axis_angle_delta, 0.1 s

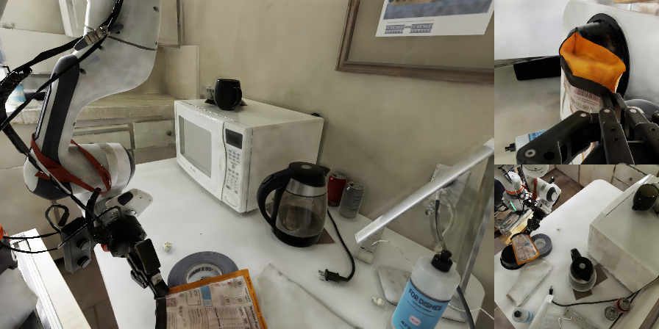R 224 -160 78, 4 -93 -38, -1 38 -93, 8. Camera 69 -478 483, 70 60 -39, 67 -74 7

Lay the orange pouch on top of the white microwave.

position: 0.7 0.3 1.4; rotation: -0.14 0.85 -0.51 0.3; gripper: 0.0
